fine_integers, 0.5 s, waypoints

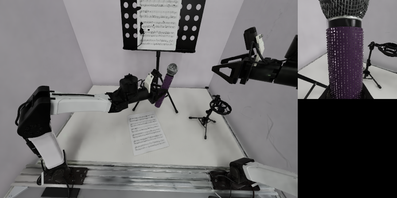R 222 -246 485, 69 70 -18, -71 70 1, 79. L 307 -64 313, 47 -88 -7, -88 -47 5, 37. Camera -178 1 665, 76 1 -65, 3 -100 1
22226,-24619,48510,-6806,16541,5886,7893,30662,-6448,31253,16306,-9284,14784,3660

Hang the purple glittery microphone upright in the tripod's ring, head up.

22235,-24612,48495,-6806,16541,5887,7972,28567,-13222,38051,13122,-9048,15156,0
